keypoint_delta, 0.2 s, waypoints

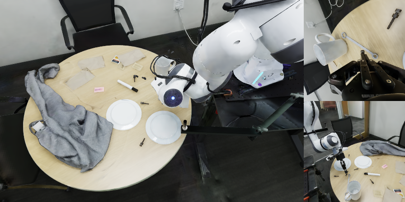R 65 849 598, -2 77 64, -10 63 -77, 5. Camera 925, 0 85 53, 100 0 0

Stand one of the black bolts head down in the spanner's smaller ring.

R494501500482503497474495505
